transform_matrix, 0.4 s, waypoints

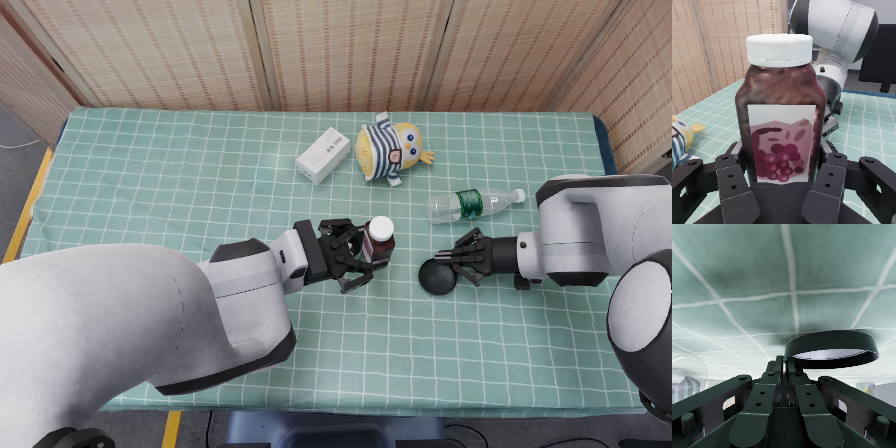R 468 -257 29, 17 81 -56, -97 22 3, 3. L 451 -93 163, 30 -91 -28, -95 -32 0, 56. Camera 205 -24 865, 38 0 -92, -2 -100 -1
right matrix: -0.149 -0.975 0.165 0.468 -0.543 0.220 0.810 -0.257 -0.826 0.031 -0.562 0.029; gripper: 0.003
left matrix: 0.086 -0.949 0.305 0.451 -0.266 -0.317 -0.910 -0.093 0.960 -0.003 -0.279 0.163; gripper: 0.056

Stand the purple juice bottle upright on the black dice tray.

right matrix: -0.147 -0.975 0.168 0.469 -0.543 0.221 0.810 -0.257 -0.827 0.028 -0.562 0.029; gripper: 0.020
left matrix: 0.085 -0.948 0.307 0.452 -0.268 -0.318 -0.909 -0.093 0.960 -0.005 -0.282 0.163; gripper: 0.016
